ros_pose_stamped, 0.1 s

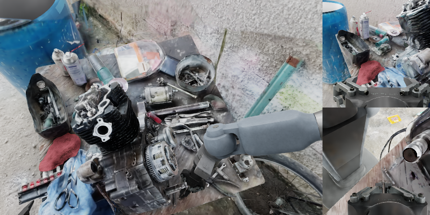R 232 -23 11, -34 42 -84, 69 72 8, 5. L 297 447 235, 74 -33 -59, -40 -92 2, 103. Camera 124 76 901, 48 -10 -87, -20 -98 0
right_pose: {position: {x: 0.2322, y: -0.0225, z: 0.0113}, orientation: {x: -0.346, y: -0.895, z: -0.141, w: 0.244}}
right_gripper: {position: 0.0052}
left_pose: {position: {x: 0.2972, y: 0.4473, z: 0.2355}, orientation: {x: 0.873, y: -0.177, z: 0.443, w: 0.101}}
left_gripper: {position: 0.1032}

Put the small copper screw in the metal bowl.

right_pose: {position: {x: 0.2327, y: -0.0236, z: 0.0142}, orientation: {x: -0.346, y: -0.895, z: -0.141, w: 0.244}}
right_gripper: {position: 0.0000}
